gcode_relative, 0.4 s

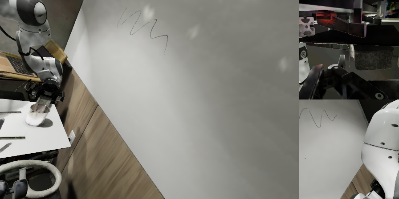R 379 177 74, -34 -94 -3, 94 -34 -2, 85. Camera 151 -461 509, 84 49 -25, 54 -65 54

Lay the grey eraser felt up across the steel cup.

G91 G1 X0.3 Y0.1 Z-2.1 A-0.2 B-0.2 C-0.1 S84.0
